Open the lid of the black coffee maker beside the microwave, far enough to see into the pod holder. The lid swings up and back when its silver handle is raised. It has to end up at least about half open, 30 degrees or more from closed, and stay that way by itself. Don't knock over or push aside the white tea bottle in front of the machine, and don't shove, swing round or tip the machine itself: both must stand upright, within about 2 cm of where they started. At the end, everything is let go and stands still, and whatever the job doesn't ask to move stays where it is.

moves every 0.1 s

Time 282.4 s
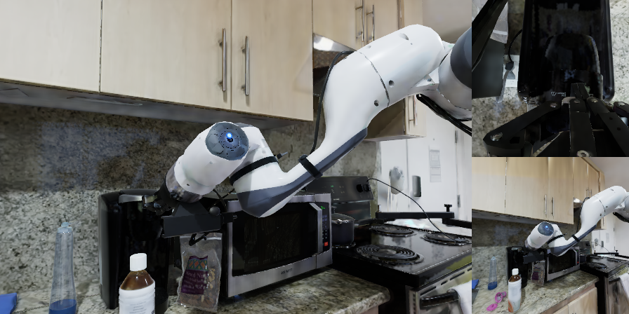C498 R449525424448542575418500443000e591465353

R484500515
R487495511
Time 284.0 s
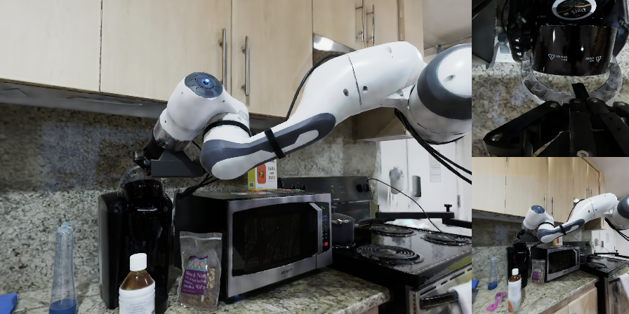C498 R438502438449547572418498443000e584473360

R481482523497500496500
R484486518497499497500
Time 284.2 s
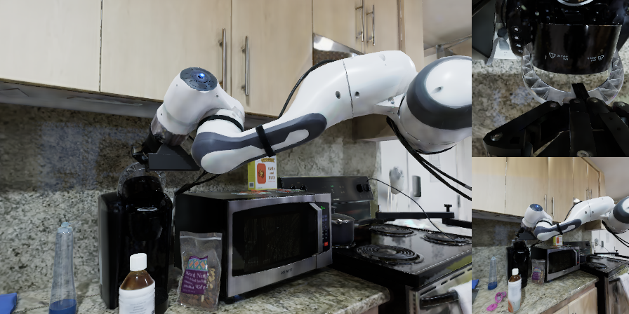C498 R436499442449548572418499443000e581477362

R487490513498499497500
R489493509498499497500
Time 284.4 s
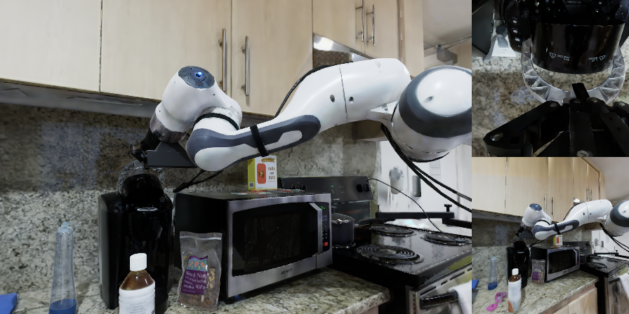C498 R434497445449549571418498443000e578481364

R490494507498499497500
R491494505498499496500
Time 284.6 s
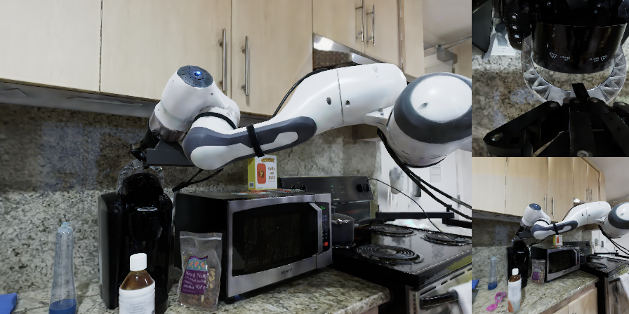C498 R433496447449549571418498443000e577483365

R492495503498499496500
R494496501498499497500
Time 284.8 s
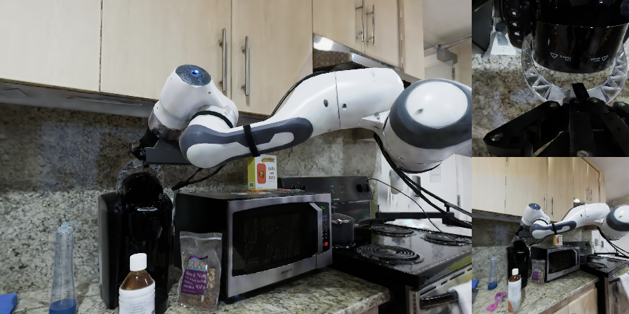C498 R432496448450550571418498443000e575485365

R495497498499499497500
R496498496499499497500
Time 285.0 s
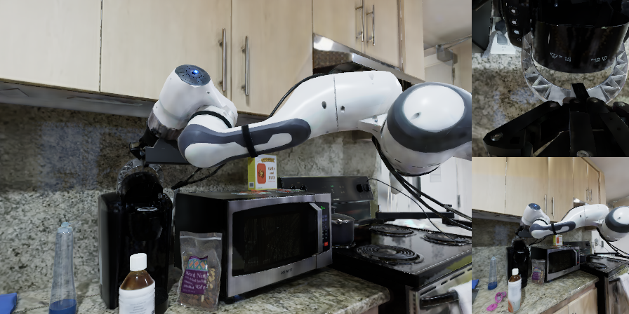C498 R432496448450550571418498443000e575486366

R497498495499499497500
R497499494499499497500
